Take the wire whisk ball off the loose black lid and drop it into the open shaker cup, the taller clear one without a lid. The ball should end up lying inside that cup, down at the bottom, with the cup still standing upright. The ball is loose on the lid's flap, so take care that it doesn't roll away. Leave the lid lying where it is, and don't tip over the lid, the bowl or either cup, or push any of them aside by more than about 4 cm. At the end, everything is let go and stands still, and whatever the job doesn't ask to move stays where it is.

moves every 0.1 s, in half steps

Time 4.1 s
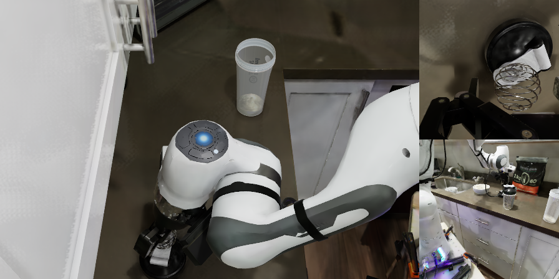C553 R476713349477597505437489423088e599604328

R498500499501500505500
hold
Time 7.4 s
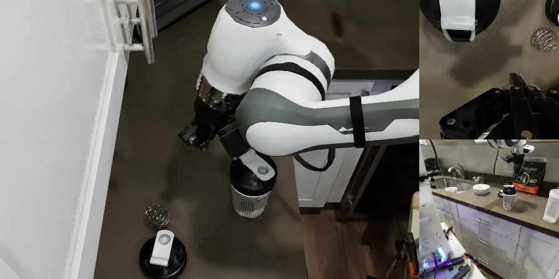C553 R495681381480598509426491433000e617597327

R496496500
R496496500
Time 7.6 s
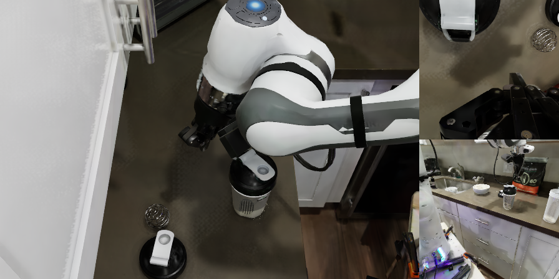C553 R495680381480598509426491433000e617597327

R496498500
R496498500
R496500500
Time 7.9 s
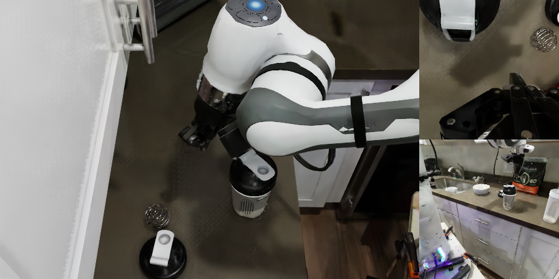C553 R495680381480598509426491433000e617596327

R485502486502502501540
R475504476506502501540
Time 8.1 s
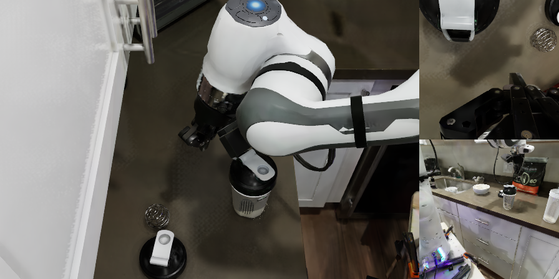C553 R494680380480598509426491434006e617596327

R450530447512506503540
R428558422520508502540
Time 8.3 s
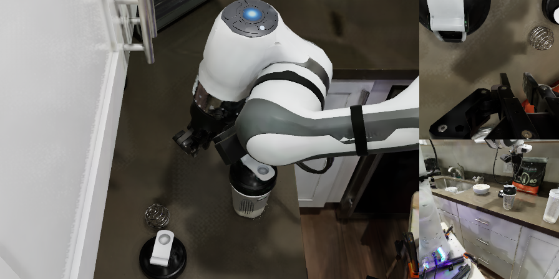C553 R492681378480597513424493435029e616597326

R414598406524510503540
R407626402524512503540
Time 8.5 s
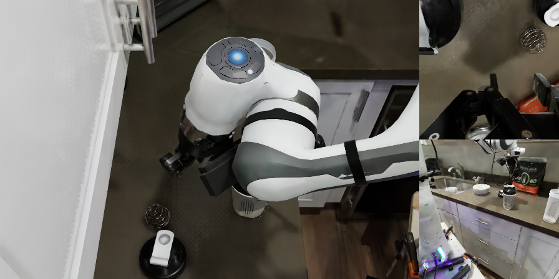C553 R487686370480596521422497437053e613598326

R415628421521510503540
R422618439517508503528
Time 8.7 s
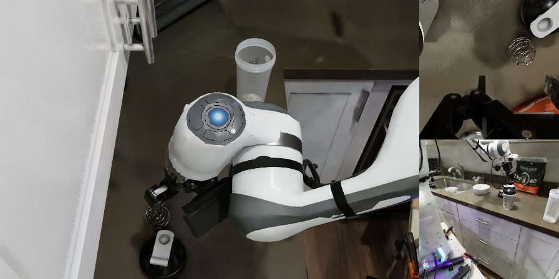C553 R481696363480594527421500439077e608600326

R437586465511506502516
R450554482506504501500
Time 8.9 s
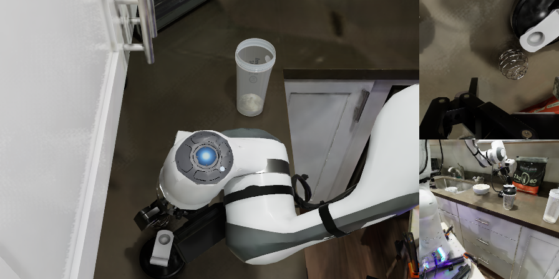C553 R478703359480593530420502441087e603602326

R460524497
R468506507
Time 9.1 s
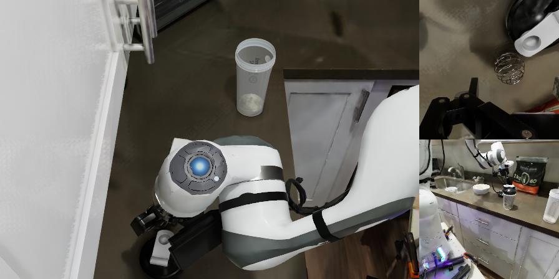C553 R477705358480593530419502441087e601603326

R474500508
R477502507
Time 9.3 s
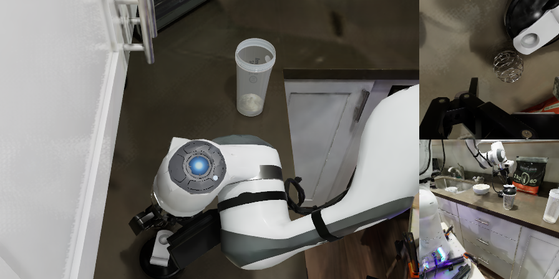C553 R476705358479593530419501441087e601603326

R480504507
R481506508
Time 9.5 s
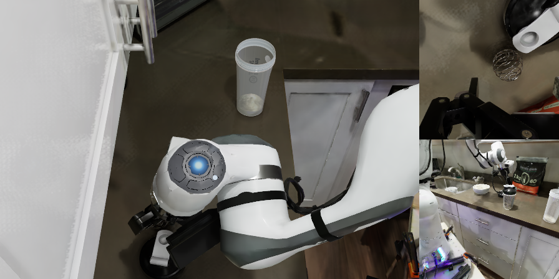C553 R476704359479593531419501441087e601603326

R483508506
R486508503
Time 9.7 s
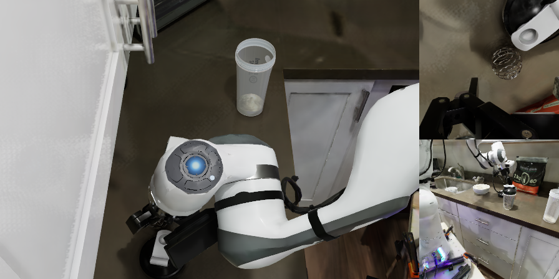C553 R475705359479593531419501441087e600604327

R492506502
hold
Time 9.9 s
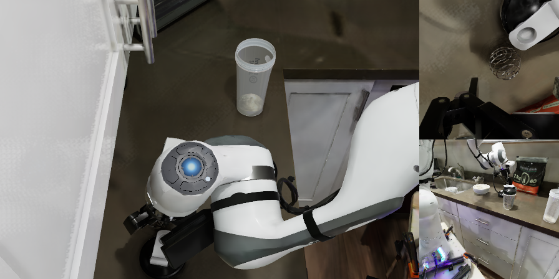C553 R473706359479593531419501441087e599604327

hold
R505496499
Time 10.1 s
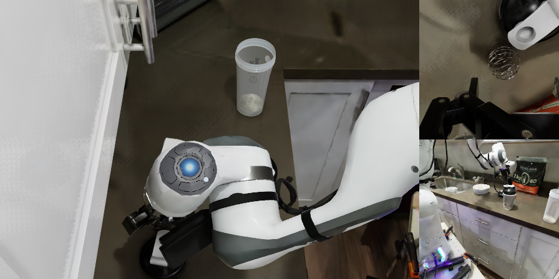C553 R473706359479593531419501441087e598605327

R507496500
R507496500
R507496500
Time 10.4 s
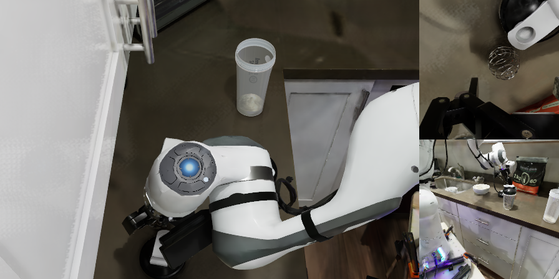C553 R473706359479593531419502441087e598605327

R507496500
R505496499
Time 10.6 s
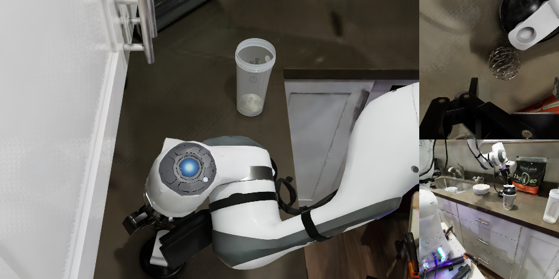C553 R473706359479593531419502441087e598605327

R505496499
R505496499
R504496500
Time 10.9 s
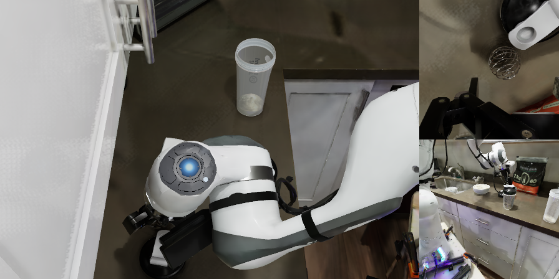C553 R473705359479593531419502441087e599604327

R503498499
hold
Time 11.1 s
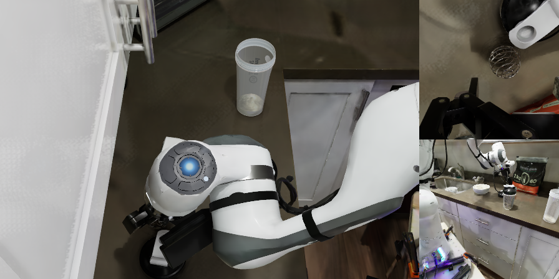C553 R473705359479593531419502441087e599604327

R503502499
R503502499
R503502499
R499514502
R497524505502500497500
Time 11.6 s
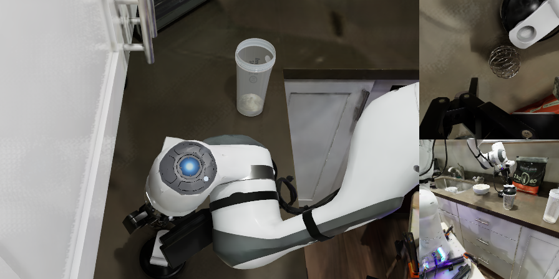C553 R474705359480593532419502441087e599604327

R491548515503500495500
R484570523505502491500
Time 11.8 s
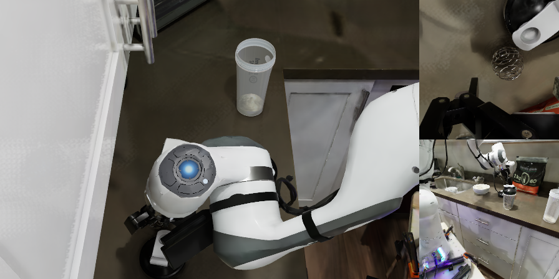C553 R474707360481593533419504441087e598605327

R476584528502502492500
R469588528501502494500
